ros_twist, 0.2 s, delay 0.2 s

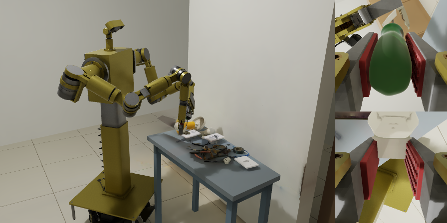R 501 -113 159, -13 24 -96, 22 -94 -26, 23. L 498 38 210, 23 -94 -24, 28 30 -91, 24. Camera 995 -1674 873, -32 88 -34, 94 35 0

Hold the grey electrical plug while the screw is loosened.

right_twist: {linear: {x: -0.002, y: -0.003, z: 0.015}, angular: {x: 0.00, y: 0.00, z: 0.00}}
right_gripper: {position: 0.000}
left_twist: {linear: {x: 0.000, y: 0.000, z: 0.000}, angular: {x: 0.00, y: 0.00, z: 0.00}}
left_gripper: {position: 0.000}
